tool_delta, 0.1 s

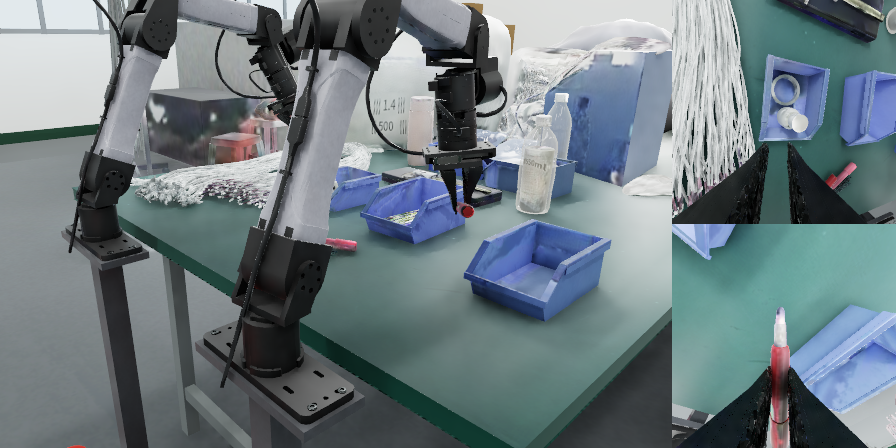R 194 244 790, 11 99 -4, 99 -12 -8, 15. L -64 200 1189, 43 90 2, 68 -31 -67, 21. Camera 357, 0 33 94, 100 0 0

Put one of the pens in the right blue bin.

R477542497490500527496 L500500500500500500501
